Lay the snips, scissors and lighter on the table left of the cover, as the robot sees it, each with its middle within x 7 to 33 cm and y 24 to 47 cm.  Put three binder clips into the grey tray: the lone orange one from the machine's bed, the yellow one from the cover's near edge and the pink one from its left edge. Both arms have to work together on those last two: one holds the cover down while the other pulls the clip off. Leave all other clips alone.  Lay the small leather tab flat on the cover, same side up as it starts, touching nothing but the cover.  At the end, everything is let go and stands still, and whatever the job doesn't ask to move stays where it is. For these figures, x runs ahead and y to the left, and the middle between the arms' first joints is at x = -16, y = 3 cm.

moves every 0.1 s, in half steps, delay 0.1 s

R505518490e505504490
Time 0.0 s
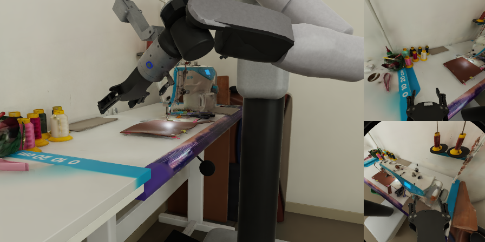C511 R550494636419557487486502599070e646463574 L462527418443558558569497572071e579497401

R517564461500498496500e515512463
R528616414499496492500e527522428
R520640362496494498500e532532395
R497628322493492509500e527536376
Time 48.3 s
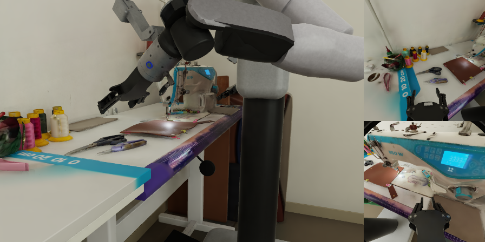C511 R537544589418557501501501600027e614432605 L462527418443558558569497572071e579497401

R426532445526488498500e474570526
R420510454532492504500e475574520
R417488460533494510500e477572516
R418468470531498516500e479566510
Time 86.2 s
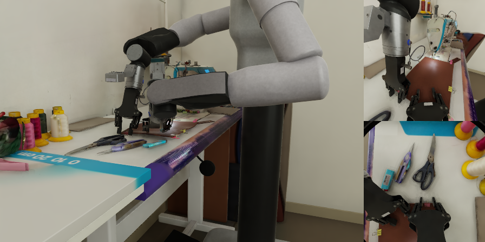C511 R453557485486593465406500535033e515465560 L478555491487549586599501515044e561507404

R500500500500500500467 L504510494
R500500500500500500480 L504510494
R500500500500500500494 L504510494
R500502500500500500494 L504510494
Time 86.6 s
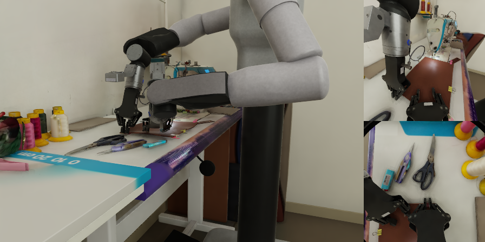C511 R453557485487593465407500536007e515465560 L478555491487549586599501515044e561507404

R500502500500500500494 L504510494
R497500490 L504510494
R495500480 L504510494
R492500473 L504510496
R492498471 L506512496
R494452476 L506510498
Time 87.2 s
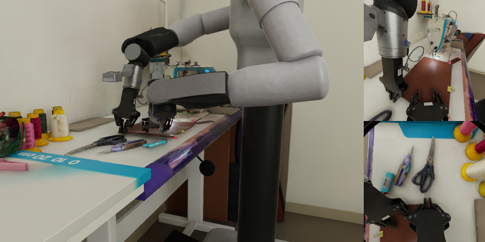C511 R452557482486593466407500536007e514464557 L478555491486549586599501515044e561507404

R495408484 L506508498
R491418483e497472512 L506508498
R490466495e500496506 L504506498
L504506498
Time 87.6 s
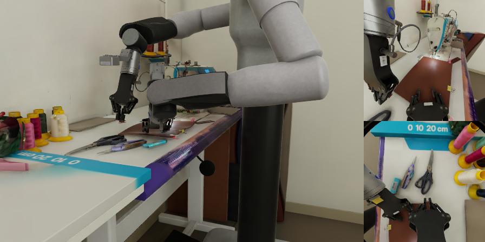C511 R451545479486593465406499535007e513460557 L478556491487550586599501515044e561507404

L504506498
L504506498
L504506498
L504506498
L504506498
R502496504e500500506 L504506498
R507488514496498498494e506496524 L504506498
R514478529492496497494e511492545 L504506498
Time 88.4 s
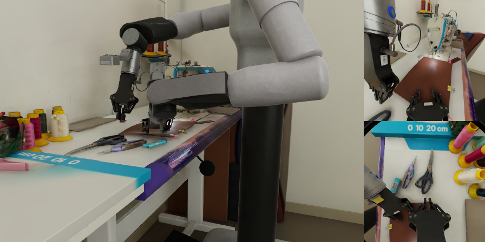C511 R452545479487593465406500535007e514460559 L478556491487550586599501515044e561507404

R519462545490494497494e519486567 L504506498
R526446556486492499494e528480584 L504506498
R537432563482490499494e541476597 L504506498
R547420573482490501494e554474606 L504506498
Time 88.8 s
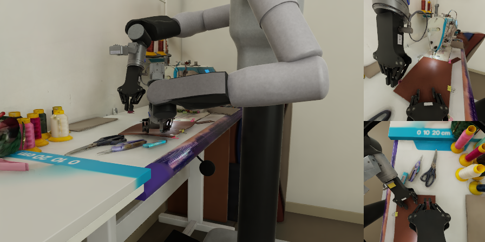C511 R458537487492589456405506529007e519458572 L478556491487550586599501515044e561507404

R558408576482488503494e568472607 L504506498
R572400577482484505494e582470606 L504506498
R582398578485484509494e596470599 L504506498
R592400575489482511494e605470591 L504506498
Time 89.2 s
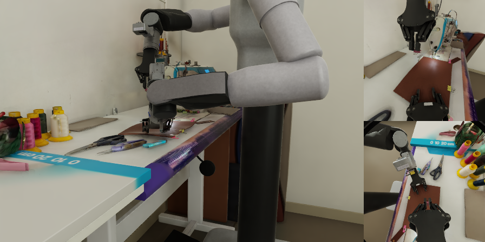C511 R472519502497583444402508518007e533453593 L478556491487550586599501515044e561507404

R601406571491482513494e612472578 L504506498
R603416563495482514494e615476566 L504506498
R604432557499482514494e614482552 L504506498
R598444547501484514494e607486538 L504506498
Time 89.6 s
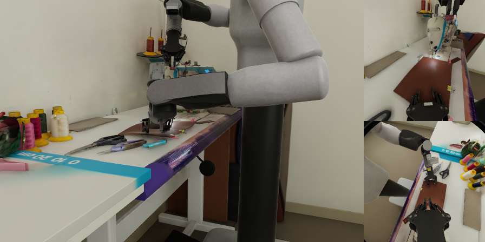C511 R493502515499579439400501503007e554448608 L478556491487550586599501515044e561507404

R587458538503486512494e596490527 L504506498
R572470529503488510494e579492516 L504506498
R554482520503492508494e561494510 L504506498
R531490514502496504494e536498505 L504506498
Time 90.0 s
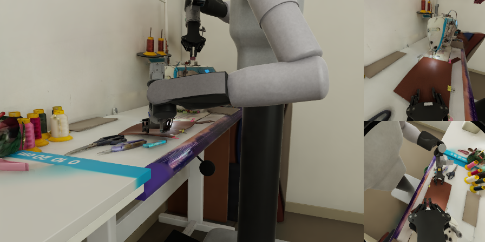C511 R510494522499580440400494493007e571447613 L478556491487550586599501515044e561507404

R512494505e514498501 L504506498
L504506498
L504506498
L504506498
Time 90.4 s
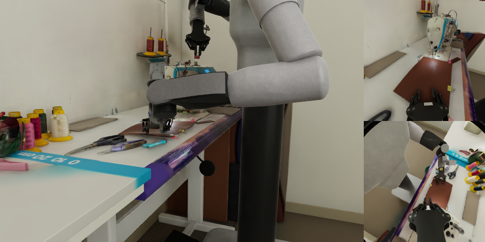C511 R513493523499581441401493492007e576447614 L478556491487550586599501515044e561507404

L504506498
L504506498
L504506498
L504506498
L504506498
R502504502496502498494e508504501 L504506498
R509512507485508489494e526512502 L504506498
R517524517470516476494e552522502 L504506498
R520536533457528467494e576526500 L504506498
R524544548449542462494e600522495 L504506498
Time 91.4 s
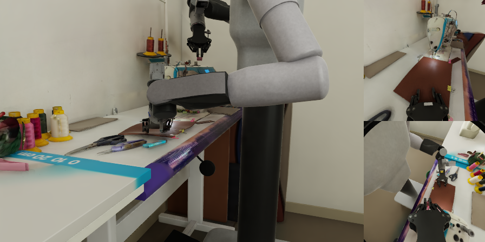C511 R516495524502570429400502499007e583448614 L478556491487550586599501515044e561507404

R523550568445554460494e613512486 L504506498
R523558595443566462494e621496475 L504506498
R529570622449578464494e622476465 L504506498
R545584651461586467494e613454456 L504506498
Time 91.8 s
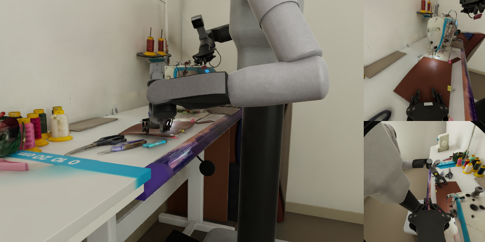C511 R520504542477533409413535535007e607448609 L478556491487550586599501515044e561507404

R565586672476590470494e599438451 L504506498
R587584680490588473494e580426448 L504506498
R607572675502578476494e558422450 L504506498
R613556652510564477494e539428455 L504506498
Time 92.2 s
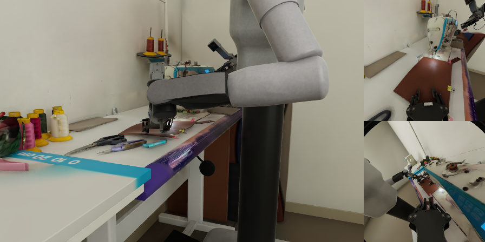C511 R531517572436529429448551569007e623438601 L478556491487550586599501515044e561507404

R601538617513548481494e523442464 L504506498
R567520569507528487494e511464479 L504506498
R532510528504510494494e503486492 L504506498
R510504505 L504506498
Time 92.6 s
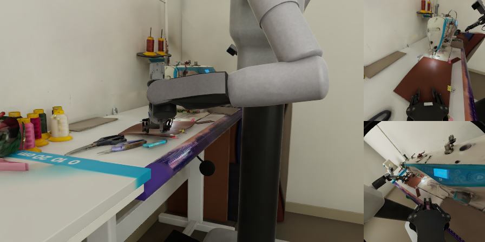C511 R546523593421540453475550583007e628428595 L478556491487550586599501515044e561507404

R504502500 L504506498
L504506498
L504506498
L504506498
L504506498
L504506498
L504506498
R501510516502504496494e496498502 L504506498
R506536558511514483494e485494511 L504506498
R512568611520524470494e469492520 L504506498
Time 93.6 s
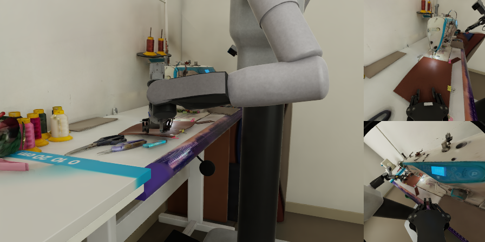C511 R548525596422544456480549585007e627427596 L478556491487550586599501515044e561507404

R527590652529532460494e458494529 L504506498
R543598679535536453494e450498532 L504506498
R560590688537538451494e448502532 L504506498
R569578681537536455494e452508530 L504506498
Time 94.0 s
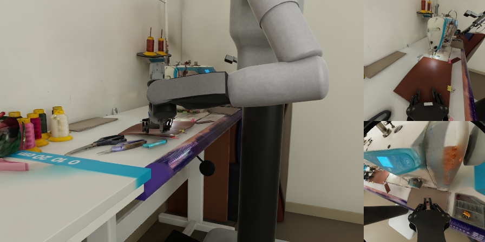C511 R554542629432572488514530595007e619426600 L478556491487550586599501515044e561507404

R570560657535530461494e458514527 L504506498
R561542620528524470494e467514520 L504506498
R539524571515516481494e481510511 L504506498
R516512525505506492494e492506507 L504506498
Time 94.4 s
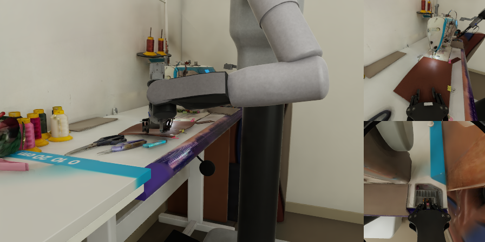C511 R568553660454587519539500592007e612428605 L478556491487550586599501515044e561507404

R500504504 L504506498
R496502498 L504506498
R496502496 L504506498
R496502498 L504506498
R496502498 L504506498
R496502498 L504506498
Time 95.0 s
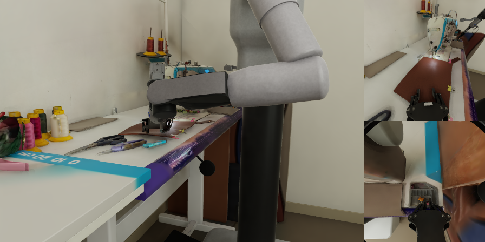C511 R569554661455587520539499592007e611428605 L478556491487550586599501515044e561507404

L504506498
L504506498
L504506498
R500504500 L504506498
R500508500 L504506498
R500510500 L504506498
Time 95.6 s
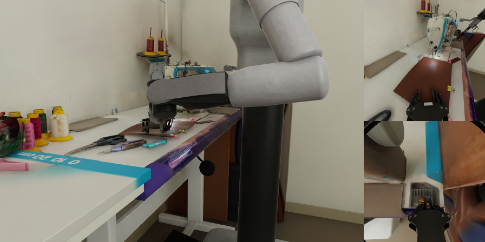C511 R568555660454587520539499592007e611429606 L478556491487550586599501515044e561507404

R502510502 L504506498
R502510502 L504506498
R504510502 L504506498
R504510502 L504506498
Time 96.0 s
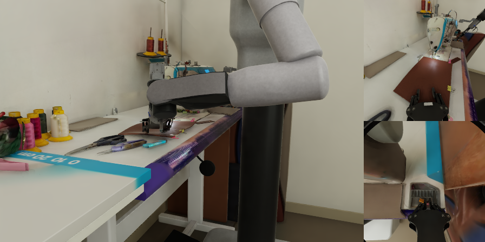C511 R568556660454587520539499592007e611431606 L478556491487550586599501515044e561507404

R504510502 L504506498
R504510502 L504506498
R504510502 L504506498
R504508502 L504506498
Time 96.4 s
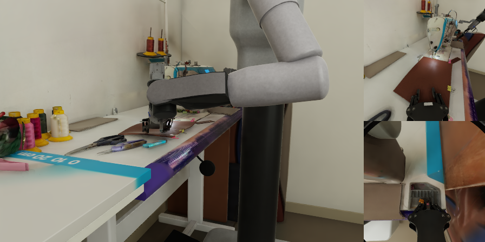C511 R568558661454587520539499592007e611432607 L478556491487550586599501515044e561507404

R504508500 L504506498
R504506500 L504506498
R500500500 L504506498
R500500500 L504506498
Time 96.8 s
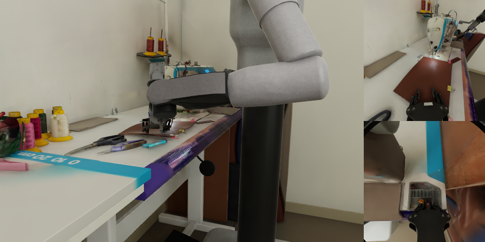C511 R568559660454587520539499592007e611433607 L478556491487550586599501515044e561507404

L504506498
R502498500 L504506498
R502496498 L504506498
L504506498
L504506498
R502494502500500500514 L504506498
R502488502500500500509 L504506498
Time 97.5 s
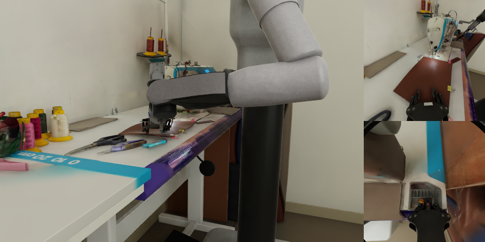C511 R568558660454587520539499592008e611432607 L478556491487550586599501515044e561507404

R500478500500500500506 L504506498
R500470500 L504506498
R500448502 L504506498
R502430500 L504506498
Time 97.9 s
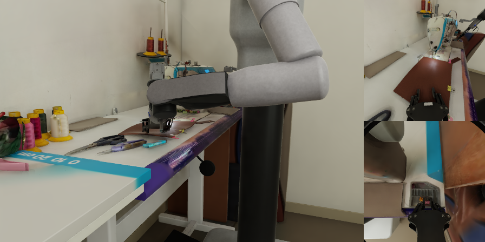C511 R569554660455587519539499592016e611429606 L478556491487550586599501515044e561507404

R500450502 L504506498
R498480502 L504506498
L504506498
L504506498
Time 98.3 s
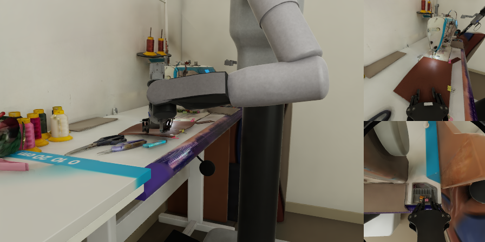C511 R569547660455587520539499592016e612423603 L478556491487550586599501515044e561507404

L504506498
L504506498
L504506498
L504506498
R495502486500496502500e504500498 L504506498
R484508449498486506500e514502493 L504506498
R470514396495472512500e527502488 L504506498
R449510347491462521500e541506481 L504506498
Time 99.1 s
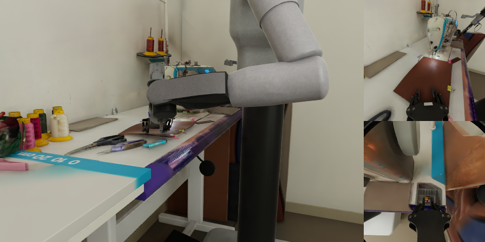C511 R566547653450585516531501595016e614423602 L478556491487550586599501515044e561507404

R426496309488458531500e548512476 L504506498
R408474286487456541500e552518474 L504506498
R402452281487456547500e550522474 L504506498
R409436300487462547500e543524479 L504506498
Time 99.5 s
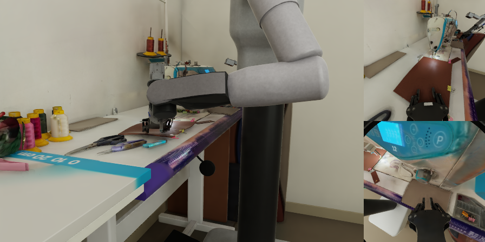C511 R551545613431572490497511599016e622425598 L478556491487550586599501515044e561507404

R426432339489470539500e533522482 L504506498
R455452403492484525500e521516488 L504506498
R481478463497494512500e510508495 L504506498
R498496494 L504506498
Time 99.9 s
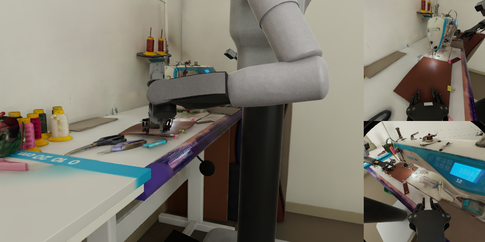C511 R539534585420553472476514596016e628429595 L478556491487550586599501515044e561507404

L504506498
R502504502 L504506498
R502502500 L504506498
L504506498
L504506498
L504506498
L504506498
L504506498
R493510488498500498500e498508504 L504506498
R477530458496496494500e491530517 L504506498
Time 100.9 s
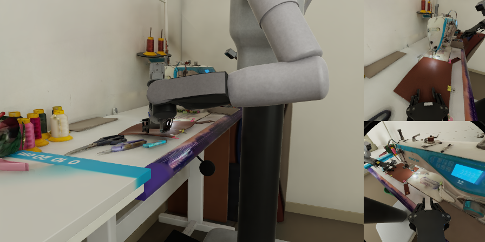C511 R539535585420553472476514596016e628430595 L478556491487550586599501515044e561507404

R453548411493488488500e480556532 L504506498
R435556374495478486500e463574543 L504506498
R429552359503470486500e444580550 L504506498
R438542362513462489500e426572552 L504506498
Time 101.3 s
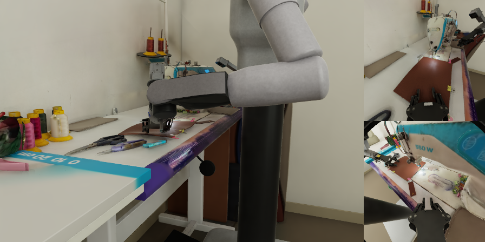C511 R531546568429561464469518593016e623440601 L478556491487550586599501515044e561507404

R449528379523458492500e413556546 L504506498
R461516411530462496500e415538538 L504506498
R472506440528468500500e430522525 L504506498
R489504463518480501500e455510515 L504506498
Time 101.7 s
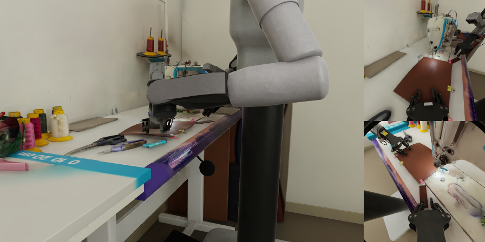C511 R522553546445574461444503583016e608450610 L478556491487550586599501515044e561507404

R491498487508492501500e477500508 L504506498
R492494497 L504506498
R494494500 L504506498
L504506498
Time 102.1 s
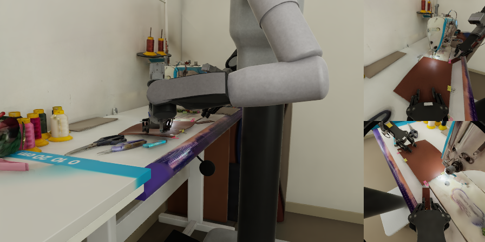C511 R521553545446575462441499581016e603451611 L478556491487550586599501515044e561507404

L504506498
L504506498
L504506498
L504506498
L504506498
R500500500498500500523 L504506498
R500500500498500500523 L504506498
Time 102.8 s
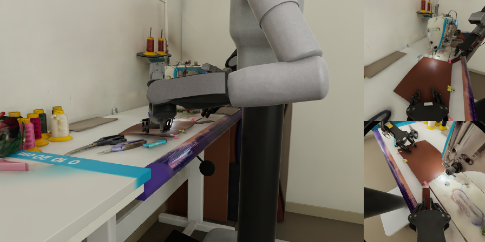C511 R521553544446574461441499581020e604451611 L478556491487550586599501515044e561507404

R498502502500500500515 L504506498
L504506498
L504506496
L504506498
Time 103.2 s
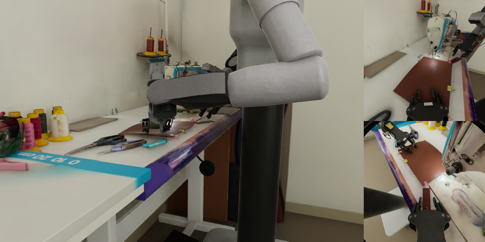C511 R521553545446574461441500581038e603451611 L478556491487550586599501515044e561507404

L504506498
R500504498500502500500 L504506498
R500506496500504500500 L504506498
R505510492500506500500 L504506498
R505508492 L504506498
R507508489 L504506498
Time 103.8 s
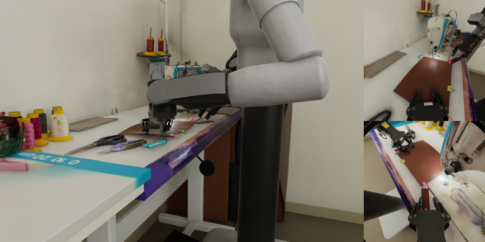C511 R521554544444574464444499583038e601452612 L478556491487550586599501515044e561507404

R501508492 L504506498
R502510496e500512500 L504506496
R502512496e502514498 L504506498
R506514496 L504506498
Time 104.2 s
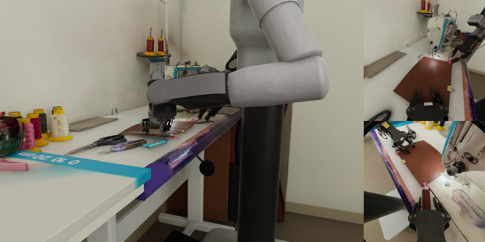C511 R520555544443574463444499583038e599453612 L478556491487550586599501515044e561507404

R506514496 L504506498
R500512498 L504506498
R498510498 L504506496
R498510496 L504506498
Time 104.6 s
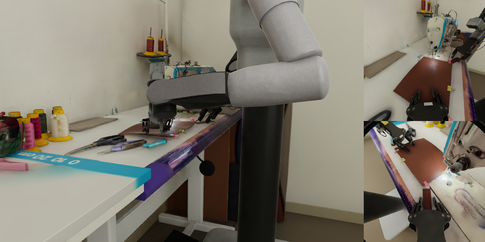C511 R520557543444574463444499583038e598455612 L478556491487550586599501515044e561507404

R500506498 L504506498
R500500500 L504506498
R500500500500500500500 L504506498
L504506496
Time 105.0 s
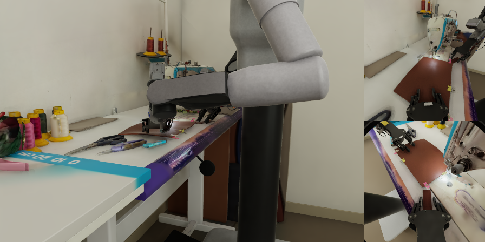C511 R519558543444574463444499583038e597455612 L478556491487550586599501515044e561507404

L504506496
L504506498
L504506498
L504506498
L504506498
L504506496
R500504500500500500495 L504506496
R500506500500500500495 L504506498
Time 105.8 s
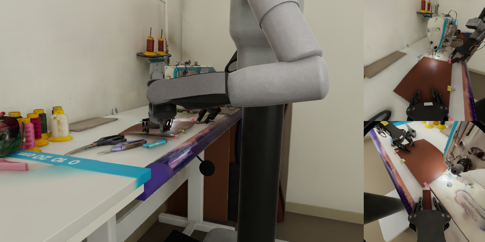C511 R519558543443573463444499583038e597455612 L478556491487550586599501515044e561507404

R502506500500500500494 L504506498
R504504502500500498494 L504506498
R504504502502500498494 L504506498
R504504502502500498494 L504506496
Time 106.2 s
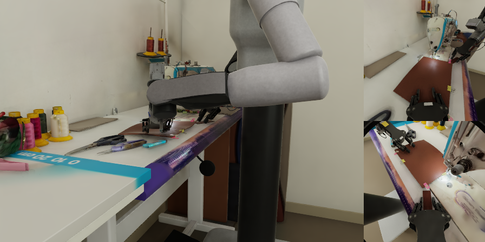C511 R519558542443573462444499583031e597456612 L478556491487550586599501515044e561507404

R504504502500500498494 L504506496
R504504502500500498495 L504506498
R502504502500500498495 L504506498
R502504502500500498507 L504506496
R517500509 L504506498
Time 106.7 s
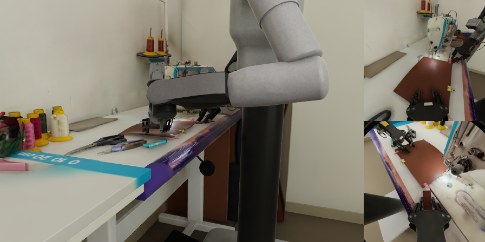C511 R519558542443573462444499583030e597455612 L478556491487550586599501515044e561507404

R529496514 L504506498
R521482511 L504506498
R506470504 L504506496
R487452465498500504500 L504506496
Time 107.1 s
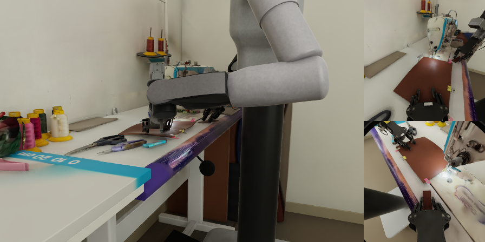C511 R524556544445574462444500583030e601454612 L478556491487550586599501515044e561507404

R475444434497500508500 L504506498
R469446410487494511500 L504506498
R480470443489494509500 L504506498
R493488480 L504506498
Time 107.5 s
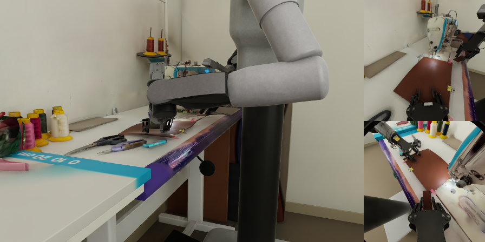C511 R520548533442570459443501582030e599454612 L478556491487550586599501515044e561507404

R500496496 L504506496
R498496498 L504506498
R498496498 L504506498
R498496498 L504506496
R498496498 L504506498
L504506498
L504506498
L504506496
R492502495e486506503 L504506496
R468506480502494500500e454518505 L504506498
